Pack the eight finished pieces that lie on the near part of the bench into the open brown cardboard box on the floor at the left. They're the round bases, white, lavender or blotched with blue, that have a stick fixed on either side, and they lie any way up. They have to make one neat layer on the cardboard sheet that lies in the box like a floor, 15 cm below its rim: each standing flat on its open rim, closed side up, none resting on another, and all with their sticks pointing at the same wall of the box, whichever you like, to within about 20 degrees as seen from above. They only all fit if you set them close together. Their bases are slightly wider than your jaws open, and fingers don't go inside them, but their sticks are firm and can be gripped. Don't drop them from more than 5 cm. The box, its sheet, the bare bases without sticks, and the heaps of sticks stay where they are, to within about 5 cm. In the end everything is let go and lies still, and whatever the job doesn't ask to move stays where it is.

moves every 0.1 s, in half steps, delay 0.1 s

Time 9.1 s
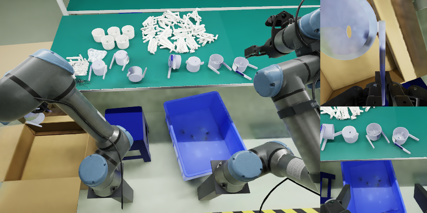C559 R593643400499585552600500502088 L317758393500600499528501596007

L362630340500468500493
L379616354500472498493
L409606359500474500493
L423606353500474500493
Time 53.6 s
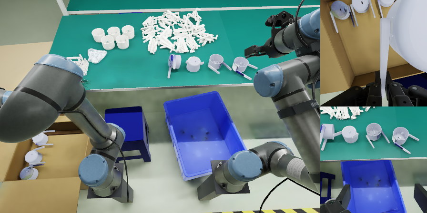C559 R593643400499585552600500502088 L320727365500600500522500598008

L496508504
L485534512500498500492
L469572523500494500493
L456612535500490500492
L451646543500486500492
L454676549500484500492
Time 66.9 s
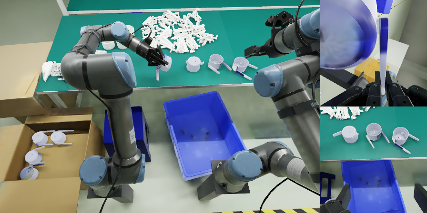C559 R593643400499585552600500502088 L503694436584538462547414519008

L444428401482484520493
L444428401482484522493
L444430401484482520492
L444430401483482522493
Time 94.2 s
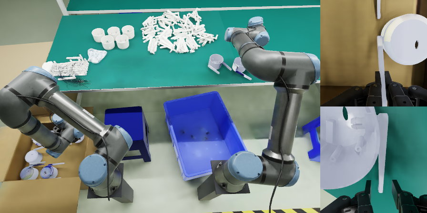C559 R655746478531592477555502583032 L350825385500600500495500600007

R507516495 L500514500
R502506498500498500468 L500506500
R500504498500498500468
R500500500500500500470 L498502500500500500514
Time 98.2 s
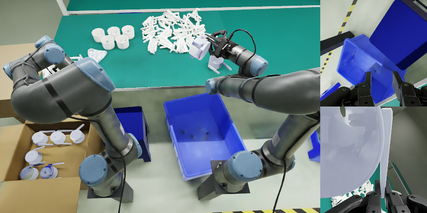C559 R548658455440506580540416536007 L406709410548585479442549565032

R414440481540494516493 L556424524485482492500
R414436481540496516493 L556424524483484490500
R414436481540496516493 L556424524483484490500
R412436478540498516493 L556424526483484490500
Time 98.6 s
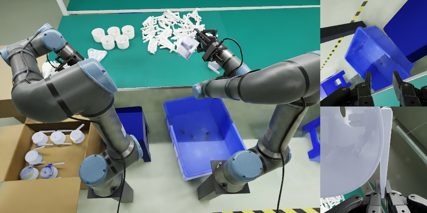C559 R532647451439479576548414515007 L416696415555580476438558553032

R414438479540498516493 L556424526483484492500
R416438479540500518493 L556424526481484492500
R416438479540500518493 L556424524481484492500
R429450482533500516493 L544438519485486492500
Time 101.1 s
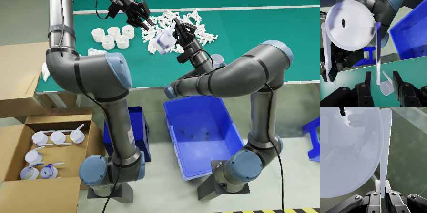C559 R510630445444444561561422485007 L485643447571563469438577515032

hold
L508506497500502500500
L515512494
L521516490500504500500
L519512490
L517510492500504500500
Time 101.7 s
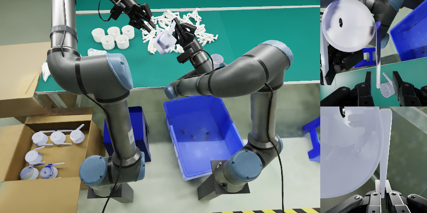C559 R510630445444444561561422485007 L489646446571563467439577516032

L515508494
L513508493
L511510495
L511506493
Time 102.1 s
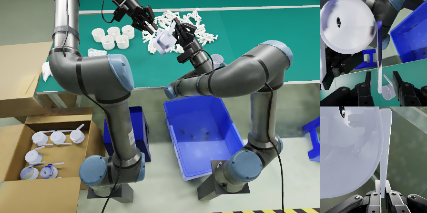C559 R510630445444444561561422485007 L491648445570563466439577516032

L511504495
L509504493
L509504495
L507504495500502500500
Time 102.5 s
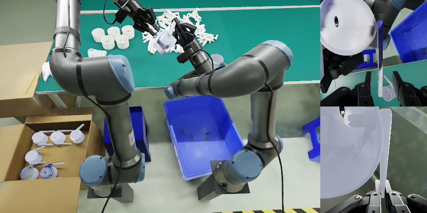C559 R510630445444444561561422485007 L492649444570563466439577516032

L506502497
L506502497
L506504497
L504504496
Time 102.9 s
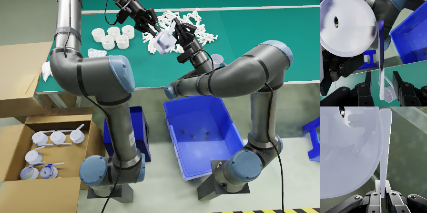C559 R510630445444444561561422485007 L494649444570563466439578517032

L504502496
L504502496
L504502496
L504502496
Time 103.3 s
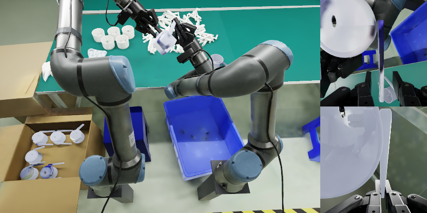C559 R510630445444444561561422485007 L494650443570562466439578517032

L504500496
L504500496
L504500496
L504500496
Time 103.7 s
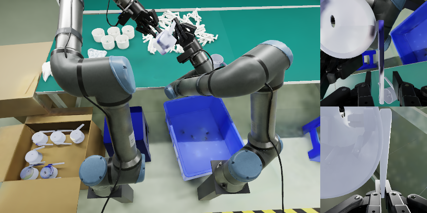C559 R510630445444444561561422485007 L495651443570562466439578517032

L504500496
L502500498500500500468
L500500498500500500468
L500498498500500500469
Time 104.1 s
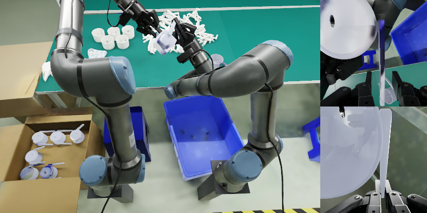C559 R510630445444444561561422485007 L495651443570562466439578517011

L500500498500500500485
L500500498500500500492
L500500498500500500493
L500500500500500500493
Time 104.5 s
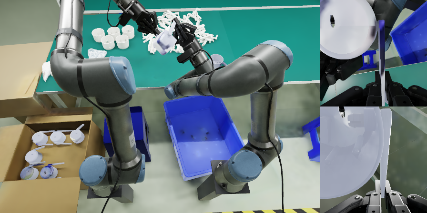C559 R510630445444444561561422485007 L496651443570562466439578517008

hold
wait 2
R500500500500500500529
R500500500500500500529
R500500500500500500529
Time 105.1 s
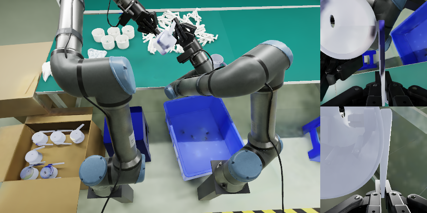C559 R510630445444444561561422485019 L496651443570562466439578517008

R498500500500500500516
hold
hold
hold
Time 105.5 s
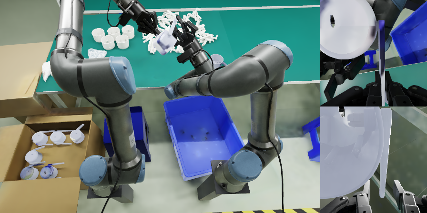C559 R510630445444444561561422485036 L495651442570562466439578517008

hold
L496502498502502500493
L483508494510506499493
L461518486522512498493
L440530477536518500493
L425542466544522501493
L412554456552528504493
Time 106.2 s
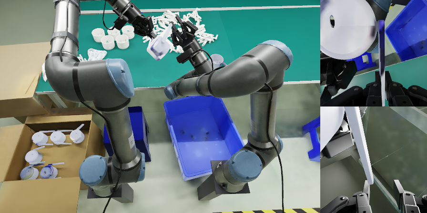C559 R510630445444444561561422485036 L487656439567568471442573537008

L407564446556532504493
L406572438558536506493
L407580430557536508493
L413586426555538512493
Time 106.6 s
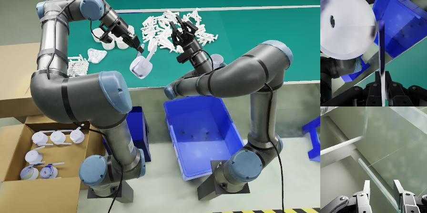C559 R510630445444444561561422485036 L470669428560578484452552571008

L420588423551536516493
L430586426544536517493
L439580431538532516493
L452570440531528513493
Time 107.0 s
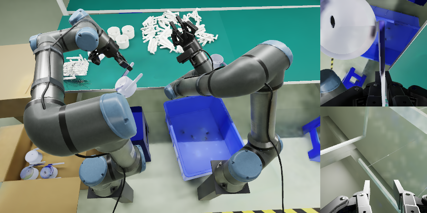C559 R510630445444444561561422485036 L457684415549587496467523591008

L465554454523520511493
L479534472515512508493
L489514487508506505493
L496504496
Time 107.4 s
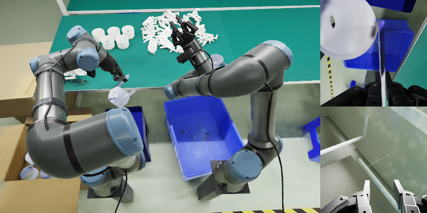C559 R510630445444444561561422485036 L452691408544590501475511596008

hold
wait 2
L491506507
L468522521502500502493
L431546541505502507493
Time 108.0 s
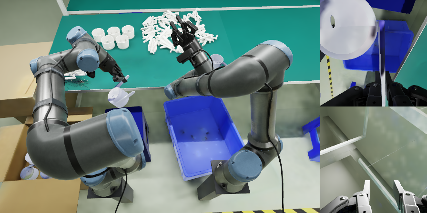C559 R510630445444444561561422485036 L450693409544590501475511596008

L393572559509502509493
L358598565511504513493
L324620565510504515493
L297640554510506519493
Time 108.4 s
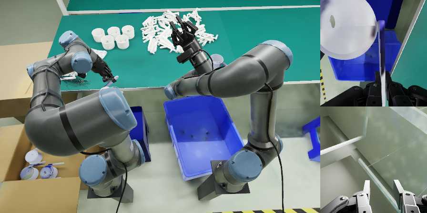C559 R510630445444444561561422485036 L427708420537593506477503597008

L275660538508508519493
L263674513508508521493
L256686484506510523493
L260692454504508523493
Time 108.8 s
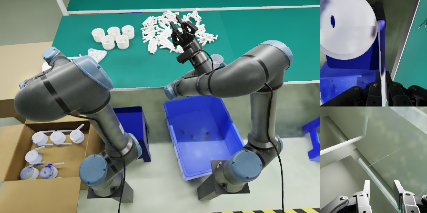C559 R510630445444444561561422485036 L384738424525596510482494598008

L271696423500510522493
L290692397498508522493
L314686377496510522493
L342674364494508517493
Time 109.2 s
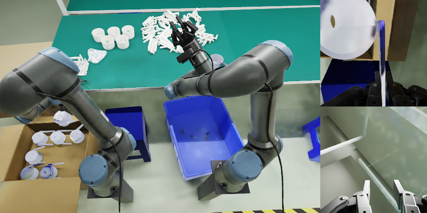C559 R510630445444444561561422485036 L345773408511599508488493599008

L370658359492508515493
L400640362491506513493
L427618375491506511493
L449596394491504507493
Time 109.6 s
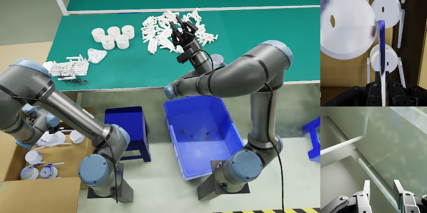C559 R510630445444444561561422485036 L323801381502600502494498600008

L467570418493504505493
L483544450
L494520477
L501506494
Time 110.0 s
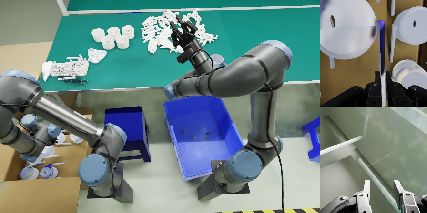C559 R510630445444444561561422485036 L320809373500600500495500600008

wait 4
R504502504498500500500
R510512521492500497500
R519528544483502494500
R533548568473504491500
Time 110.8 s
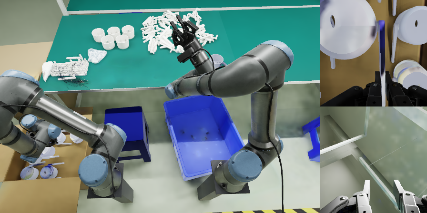C559 R512633450444449565559420489036 L320809372500600500495500600008

R549566584463506488500
R568586598453506487500
R587602604445508488500
R607616604438512493500
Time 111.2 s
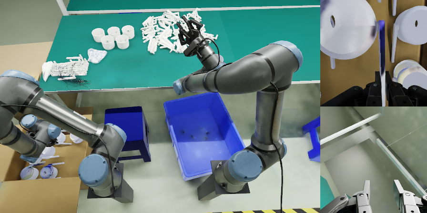C559 R525650468444476579553416512036 L320809372500600500495500600008

R628632598434516497500
R648646586430518500500
R666656568425520504500
R676664547423524510500
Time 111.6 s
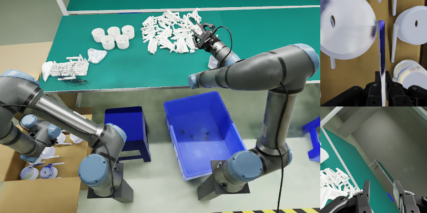C559 R548673482453509588555426538036 L320809372500600500495500600008

R683664522424526514500
R681656498428530518500
R676650475429530522500
R662642455433532525500
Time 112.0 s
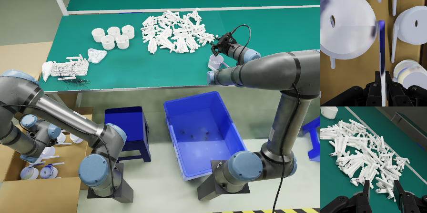C559 R585705483466549580573460556036 L320809372500600500495500600008

R647626442439532526500
R628610435445530522500
R608592435451528521500
R583570441462522518500
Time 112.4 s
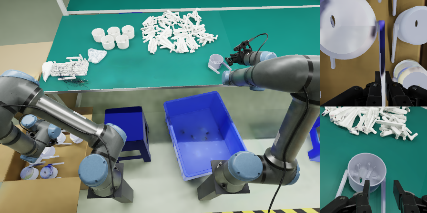C559 R606723473471569567585486551036 L320809372500600500495500600008

R560548452472518515500
R533528469485510508500
R514512485494504503500
R502502496
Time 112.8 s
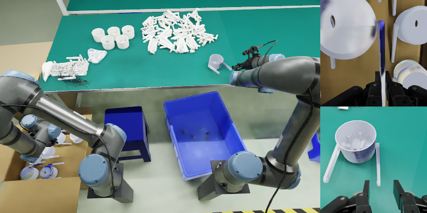C559 R614730467472575560590498545036 L320809372500600500495500600008

hold
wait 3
R498504504 L500512502
R495510510 L500524502500500504493
R493516513498500500500 L500532502
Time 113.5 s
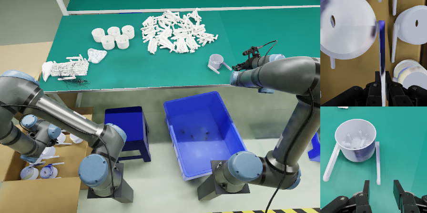C559 R614731467472575560589498545036 L320811372500600500495500600008

R493512511 L500522502
R493512509 L500524500500500502493
R493514511 L498526502
R493518513498502502500 L500532502500502504493
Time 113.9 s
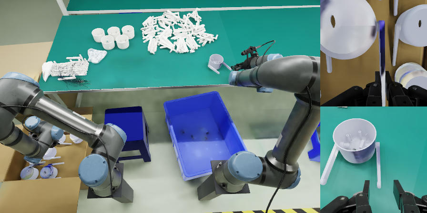C559 R612733469472575559589499545036 L320816372498600500495500600008

R495514511 L500522502
R495514510 L500522502
R493516511 L498526502
R493518513 L498534502
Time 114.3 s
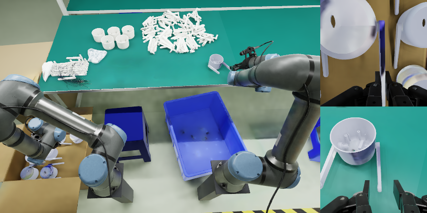C559 R612735471472576559590500544036 L320820373497600500496500600008

R493512509 L498524502
R495512510 L498522502
R493514511 L498524502
R493518513 L500532500
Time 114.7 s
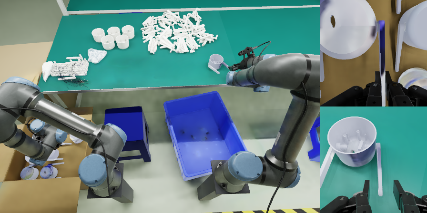C559 R611737473472576559590499544036 L320825373497600500496500600008

R493514509 L500524500
R495514510 L500524500
R495514511 L498526502
R493518513 L498532502
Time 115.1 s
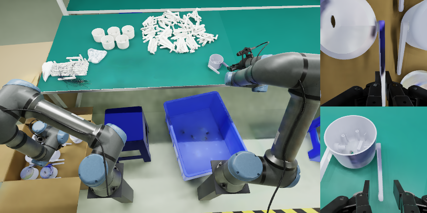C559 R610740475471576559590500544036 L320830373497600500496500600008

R495514510 L498522502
R493516511 L500522500
R493518513 L500522500
R493518513 L500522502
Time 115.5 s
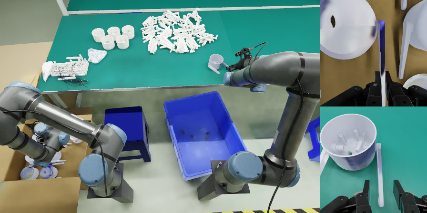C559 R609743477471576559590499544036 L320835373497600500496500600008

R495514510 L498514502
R497506506498500500464 L498506502
R498504504498500500464 L498504500
R498502500498500500466 L498502500500500500514
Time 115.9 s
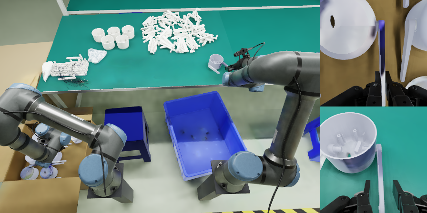C559 R608744478472576558590500544017 L320836373497600500496500600008

R498500500500500498483 L498502500500500500514
R498500500500500498493 L498500500500500500514
R498500500500500500493 L500500500
R498482500500500500493 L502468502
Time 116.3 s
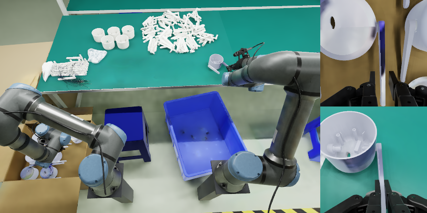C559 R608744478472576558590499544007 L320837373497600500496500600021

R498464500 L504434502
R494440499502502504493 L517398508500504498500
R488432499501504510493 L527388513500508496500
R472434495502510520493 L538396520503510492511
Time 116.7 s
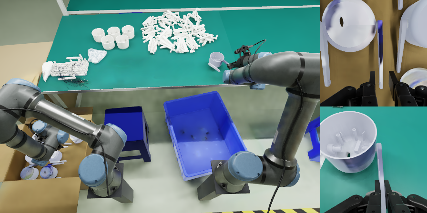C559 R607736478470575559590502543007 L323822373498600500498500600021

R465444490501514526493 L540412520503510492511
R455452487502518534493 L544430521503510492510
R449454488502518538493 L542436521501512492500
R447456488500518540493 L542440521501512492500
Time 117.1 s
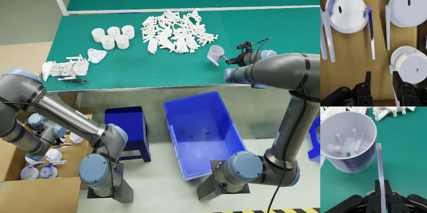C559 R600727476462568563592519534007 L330808377504600501504499600032

R445456488500516540493 L540440520501512492500
R447456486498514540493 L542442519503510492500
R447456486498514540493 L542442519503510492500
R447456486495514542493 L542442519503510492500
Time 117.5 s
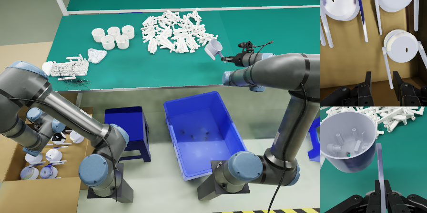C559 R590719474452558566587543525007 L338798380509600501511498599032

R447456486495514542493 L542440521503512492500
R447458486495512542493 L542440521503512492500
R447460486493510542493 L544442521503512492500
R445462486491508541493 L542442519503510492500
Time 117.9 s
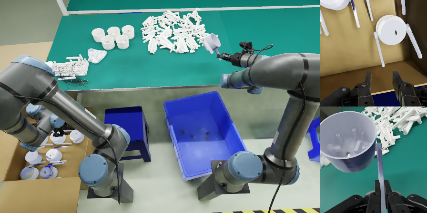C559 R580711471444546569574565517007 L345788383514599502518496598032

R447460486491508541493 L542442519503510492500
R447460486491508541493 L542440519503510492500
R447460486491506543493 L544442519503512492500
R445462486489504543493 L542442519503512492500
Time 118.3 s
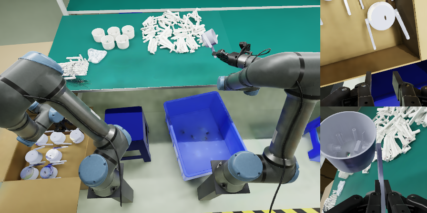C559 R571703469437534570555583510007 L353777387519598502524493597032

R447462486489504543493 L542442519503512492500
R447460486490502541493 L542440521503510492500
R447460486488502541493 L542440521505510492500
R447460486488500541493 L542440521505510492500
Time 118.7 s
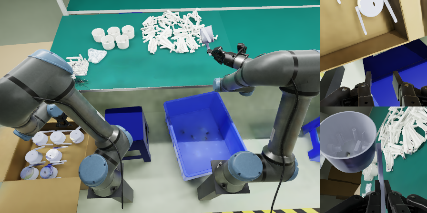C559 R561695466430521569531595503007 L361767390525597502530490595032

R447458486487500543493 L542442521505510492500
R449460488487496543493 L542442521505510492500
R447460486487496543493 L540442520505510492500
R447460488486494541493 L540440518505510492500
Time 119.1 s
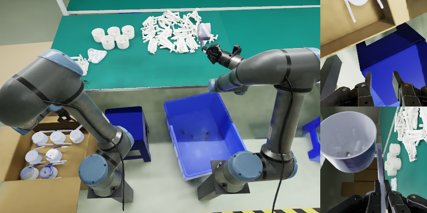C559 R552687464426507567505600495007 L368757393530595503535486592032

R447460486486494541493 L542440521505510492500
R449458488486492541493 L542440521505512492500
R447460486486492541493 L542442521505512492500
R447458488486490539493 L540442518505510492500
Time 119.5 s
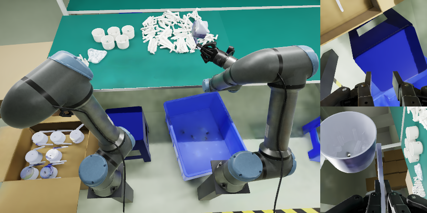C559 R542680461423493563480597486007 L376747396535594504541481589032

R447460486486488539493 L542442519505510492500
R449458486486486539493 L542440521507510493500
R449460486484486538493 L542440521507510493500
R449460488484486538493 L542440519507510493500
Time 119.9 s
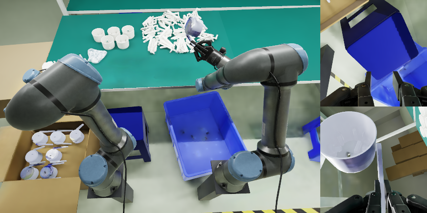C559 R533672458421479558459587475007 L384736400540592505545476586032

R447460488484484538493 L542440519505510492500
R457468489487486531493 L534452516505508494500
R469474493490488521493 L527462513504506496500
R486488497495494510493 L513480507
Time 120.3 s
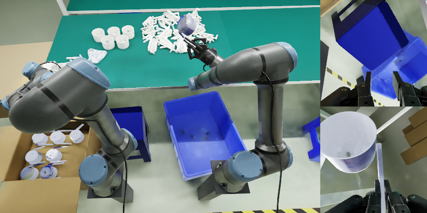C559 R525666456421469553445575463007 L390728402544590505548472583032

R494496499 L506490505
hold
hold
hold
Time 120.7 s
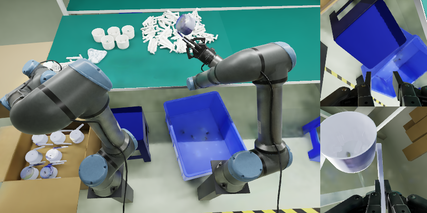C559 R524665456421468552444574462007 L391726403544590505549471582032

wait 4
L504492515
L518474552506502501500
L543446607512506501500
L579414659518510500500
L623384698523516496500
